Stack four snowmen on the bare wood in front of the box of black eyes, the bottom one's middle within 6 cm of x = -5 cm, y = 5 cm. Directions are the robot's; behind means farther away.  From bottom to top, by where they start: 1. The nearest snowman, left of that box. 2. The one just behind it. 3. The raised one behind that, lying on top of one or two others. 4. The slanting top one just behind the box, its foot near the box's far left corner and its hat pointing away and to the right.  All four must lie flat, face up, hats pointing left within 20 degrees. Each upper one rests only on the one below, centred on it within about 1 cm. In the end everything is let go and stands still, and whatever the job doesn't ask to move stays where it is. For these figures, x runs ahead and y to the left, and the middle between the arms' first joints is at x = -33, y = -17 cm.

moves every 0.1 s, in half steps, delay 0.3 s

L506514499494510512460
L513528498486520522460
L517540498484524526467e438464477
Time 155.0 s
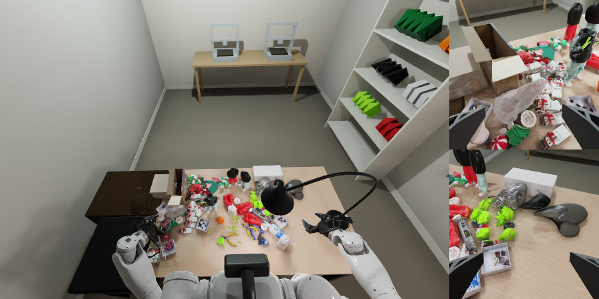C548 R616762351471559575593499537090e628694230 L409759352530558576592502462090e433748245

L517544498484526528486e432458473
L519550493483526528500
L518546496483524528500
L519546498484524526500e442458499
L519544498484526526500e437452504
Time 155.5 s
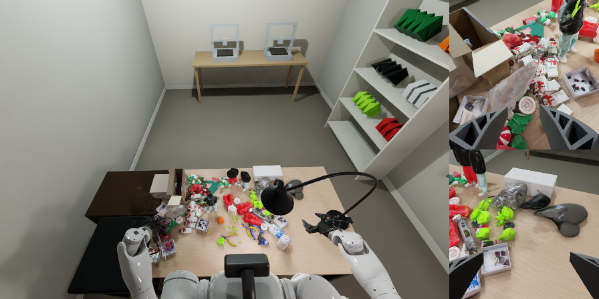C548 R616762351471559575593499537090e628694230 L413768352530573562580516443043e422742242

L516548492483526528500
L516544497485526529500
L518542500484526528500
L517540503484524528500e454458538
L517540503486524527500e456456543
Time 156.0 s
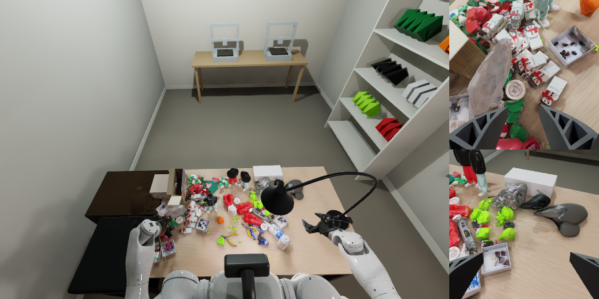C548 R616762351471559575593499537090e628694230 L418780352522587544560524424043e410733245

L513540500484526528500
L514540502484524528500
L516534506488524526500
L510520506494514514500
L507516505493512512500
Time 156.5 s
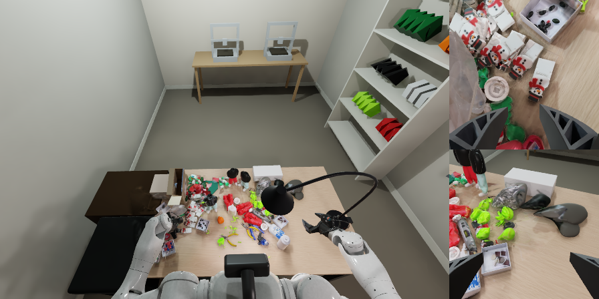C548 R616762351471559575593499537090e628694230 L422791351507596527535523409043e402725255

L506520504492514515500e491486537
L511518504493512512500e492484535
L503512505494510512500
L504510505496510511500
L506510504495508509500
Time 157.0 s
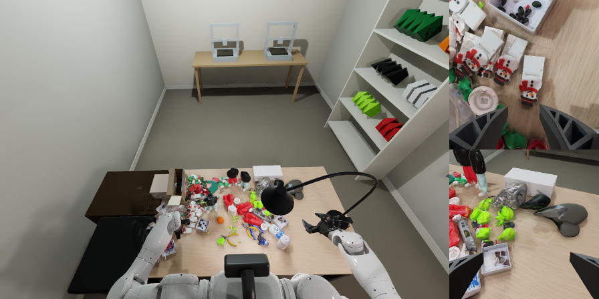C548 R616762351471559575593499537090e628694230 L425797351497598519520520404043e401724264

L505510502495508509500
L504508505497508508500e496488524
L505508502495508507500e494484525
L499504503495508509500
L500502504499504507500
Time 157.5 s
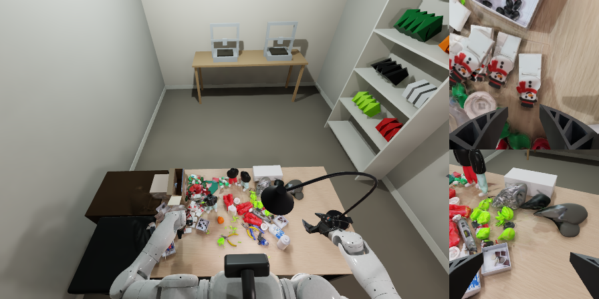C548 R616762351471559575593499537090e628694230 L427800351490598516511517402043e402723270

hold
hold
hold
hold
L511512499495508507500
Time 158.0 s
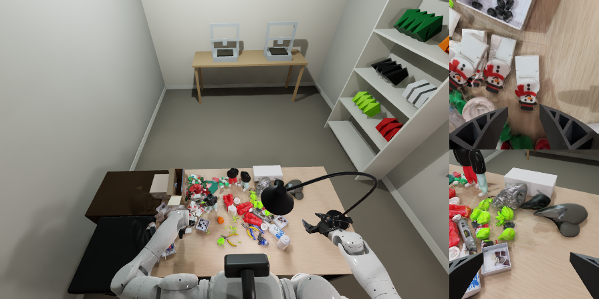C548 R616762351471559575593499537090e628694230 L427801352486598514507515401043e402723274

L521524499490516516500
L523532502489518519500
L516534506489518519500e521506548
L505534506494510510500e512496534
L494528510
L491524504
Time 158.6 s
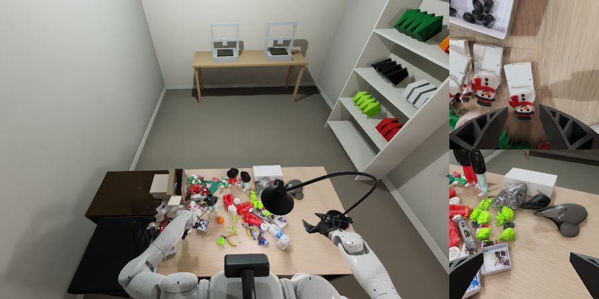C548 R616762351471559575593499537090e628694230 L430808351474596508494507400043e406725279

L497522499
L499518498
L499512498e495490509
L501508497499500498477e495488507
L496500502500500500477
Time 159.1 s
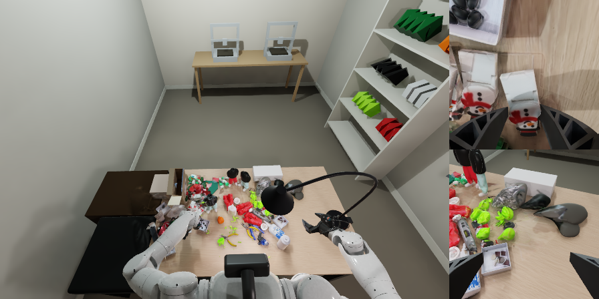C548 R616762351471559575593499537090e628694230 L428813353473596509493507400043e407725283

L497500499500500500488
L497500499500500500488
L500500500500502500488
L509482496
L515464490
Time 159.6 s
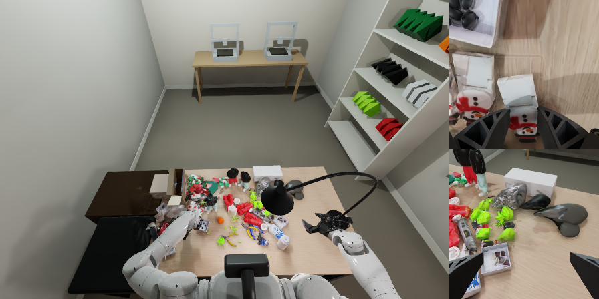C548 R616762351471559575593499537090e628694230 L428814352473596508493506400033e407724283

L510474497
L503492501
hold
hold
L523492484500504500490
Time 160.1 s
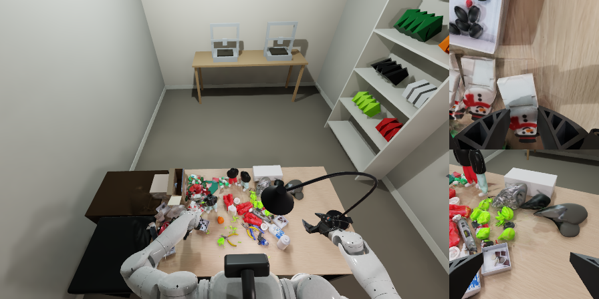C548 R616762351471559575593499537090e628694230 L430810351474596508492506401033e406723283

L546484467500510500490
L538490473500510500490
L537496471498510501490
L549494463498512501490e497490508
L539498475500510500490e494486512
L532500483502510499490
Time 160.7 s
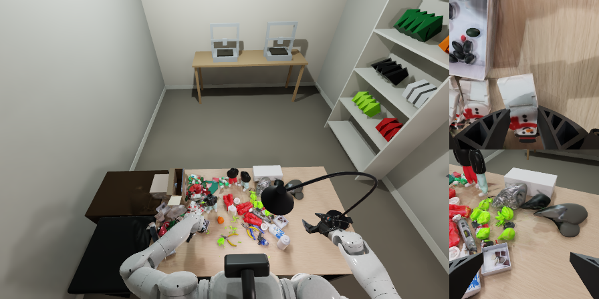C548 R616762351471559575593499537090e628694230 L440808344474596510485506401033e405722283

L540504476502512499490
L533504477500508500490
L524512482498508501490
L522520485500514500490
L516526488499510498490e503500507
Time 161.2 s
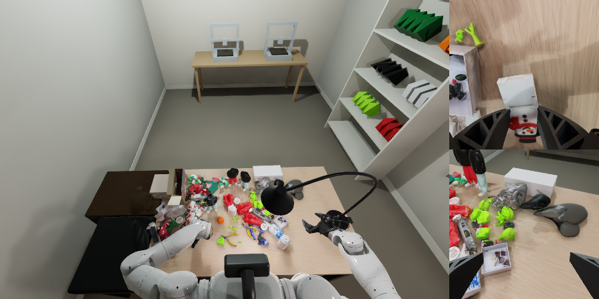C548 R616762351471559575593499537090e628694230 L448808339475596512478506403033e405722284

L505528493e504500509
L497516504
L501510502
L502506499500500500514
L501504497500500500511
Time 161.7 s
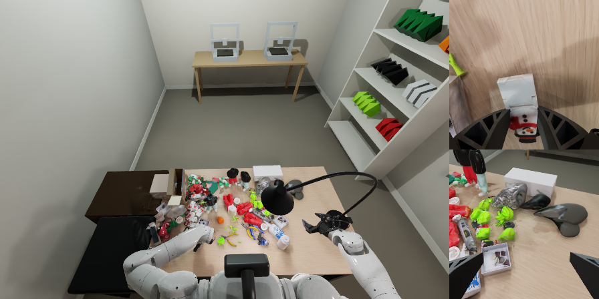C548 R616762351471559575593499537090e628694230 L450813337475596514472506404033e406723285

L502502499500500500506
hold
hold
hold
L504480498
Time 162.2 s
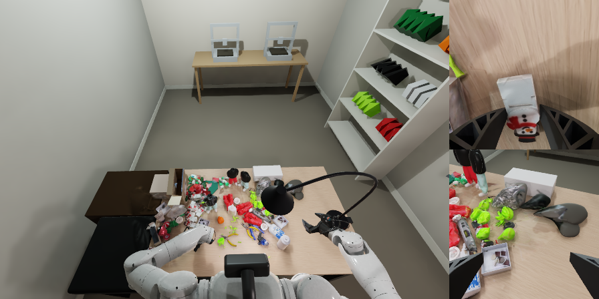C548 R616762351471559575593499537090e628694230 L450814337476596514472507404043e406723285

L505460496
L504470503
L500490504
hold
hold
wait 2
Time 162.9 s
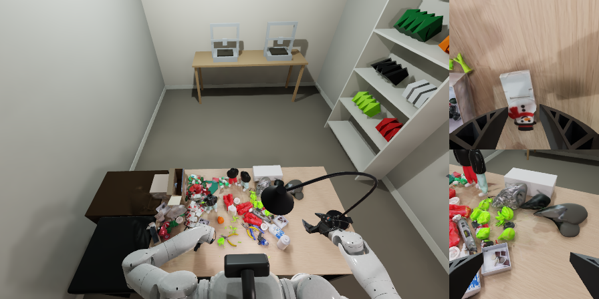C548 R616762351471559575593499537090e628694230 L451809336475596514472506404043e405721286

hold
L485496525497504499500
L469494546496508497500
L459488562499506498500
L463486553497506499500
L473484546
L480488536500502500500e497480517
L480478541499506498500e494474520
L474464552498510496500
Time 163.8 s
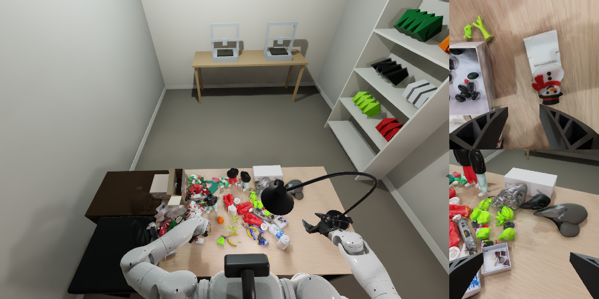C548 R616762351471559575593499537090e628694230 L443807348478597512466504406043e405718288

L482474537
L494490514
hold
hold
L509510509
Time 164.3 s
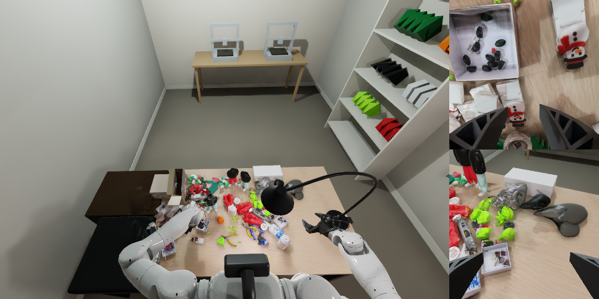C548 R616762351471559575593499537090e628694230 L440802356480597512461504408043e405715291

L516520519497500499500
L516530519
L509534518497502499500
L501536511e515504517
L497536504e511502513
L495526503
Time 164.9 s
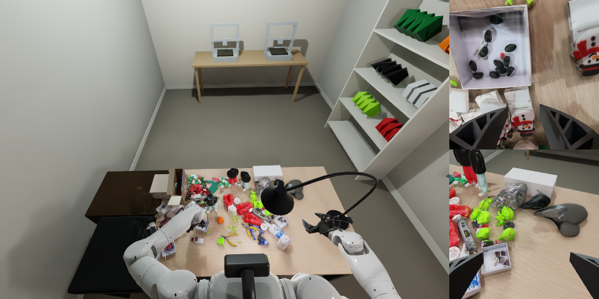C548 R616762351471559575593499537090e628694230 L442808360481598511461502408043e408717294

L496522502
L500518500
L501514497
L501508497500500500477
L500506496500500500477
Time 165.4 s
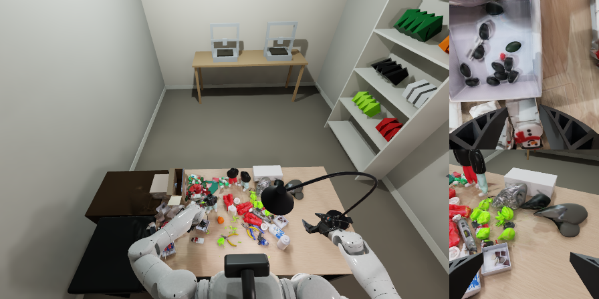C548 R616762351471559575593499537090e628694230 L441813361480597511461502408043e410718296

L501504497498500501488
L501504497498502501489
L501504497500502500489
L506486488
L510468480
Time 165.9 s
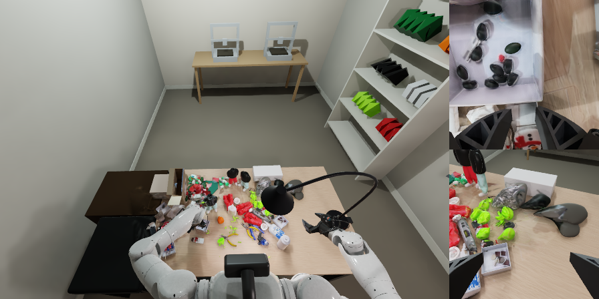C548 R616762351471559575593499537090e628694230 L441814361480597511461502408031e410718296

L506474488
L501490502
hold
hold
hold
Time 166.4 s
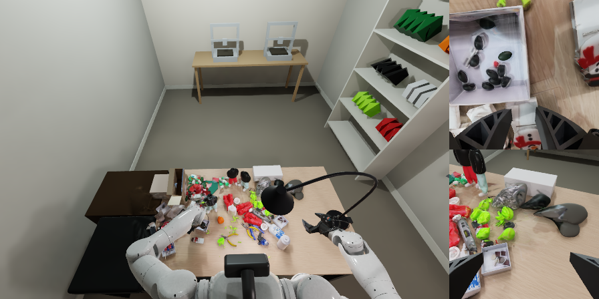C548 R616762351471559575593499537090e628694230 L442810358481598511460502408031e407717294

hold
L496482478500498500490
L488466452501496502490
L502468439499496503490
L520478435499496503490
L518490460
L526500463
L539502457499498503490e506496513
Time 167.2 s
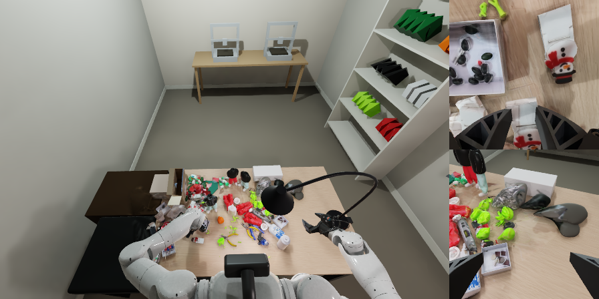C548 R616762351471559575593499537090e628694230 L444803348479597511464502407031e404714291

L556510451499498503490e516504523
L556510464
L535506481
L522514485498498501490
L520522486
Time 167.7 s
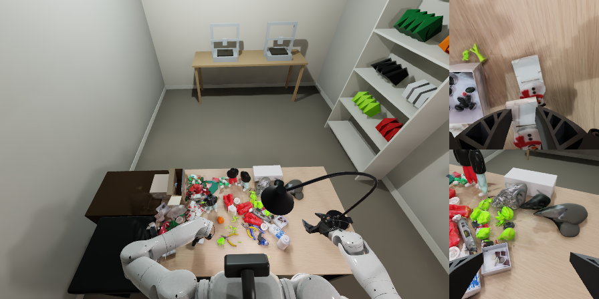C548 R616762351471559575593499537090e628694230 L453805339476597510466502406031e405715292

L516528488
L505528491e510502511
L497522495e505496511
L498512501
L501504502501500502514
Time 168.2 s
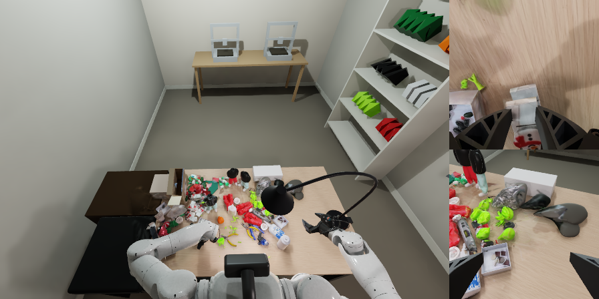C548 R616762351471559575593499537090e628694230 L457810336476597509467501406031e408717295

L501502497501500502512
L500502500500500500508
hold
hold
hold
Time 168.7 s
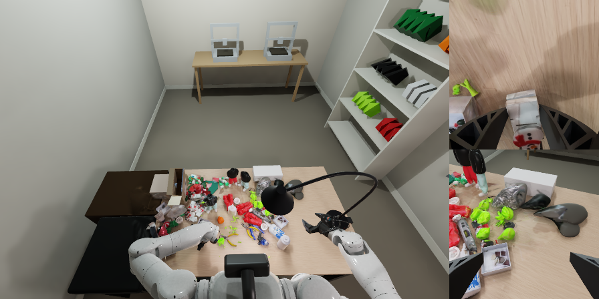C548 R616762351471559575593499537090e628694230 L457811336475596510467501406042e409717296

L503480496
L505460496
L504470503
L500490504
hold
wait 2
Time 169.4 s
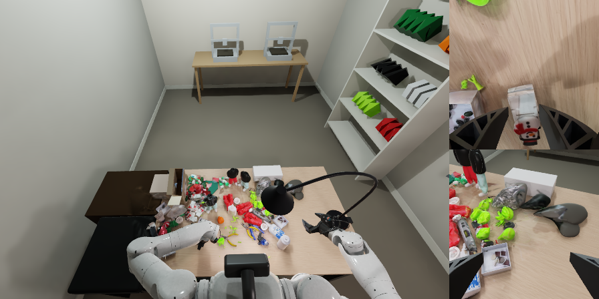C548 R616762351471559575593499537090e628694230 L458806336476597510467501406042e408715296

L484496528500506500500
L471494554500514500500
L468492562503512501500
L466496559501514502500
L463502562501518502500
L473502544501510502500
L474498539500510500500e499480512
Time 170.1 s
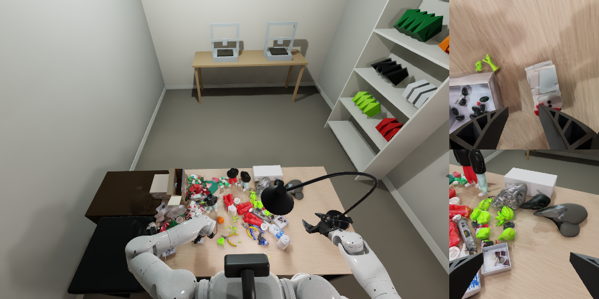C548 R616762351471559575593499537090e628694230 L452806346477597512456500410042e407713297

L475498545500516500500e497478512
L474494539503512501500
L481494529500510500500
L481492525498512501500
L482490527501510502500
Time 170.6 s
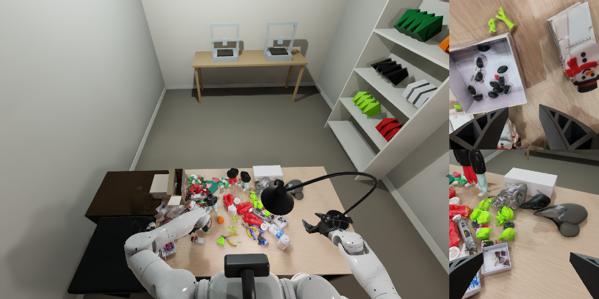C548 R616762351471559575593499537090e628694230 L446805358478596516445501417042e407709299

L486494522503508501500
L491498513
L487490515500510500500
L483482524498520501500
L484486521501510502500
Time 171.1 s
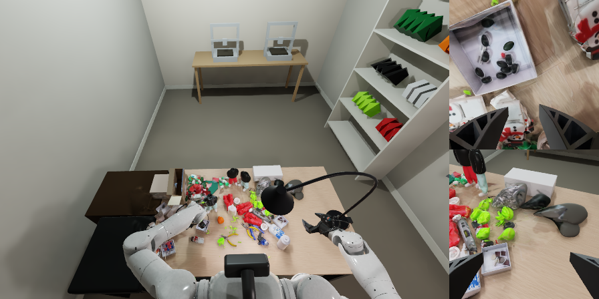C548 R616762351471559575593499537090e628694230 L442804363479596517438501421042e406708299

L493494508
hold
hold
hold
L501516515500502500500
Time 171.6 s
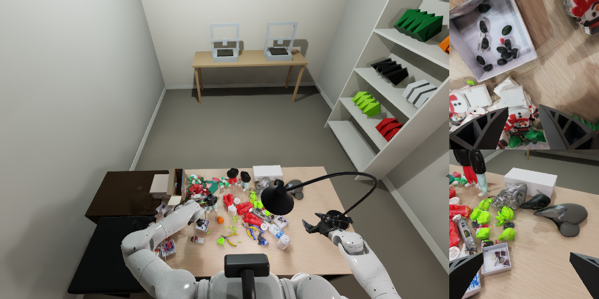C548 R616762351471559575593499537090e628694230 L440802366480596519432500427042e406706300

L500530529
L499536521
L496538506
L496532500
L497526499
L498518501
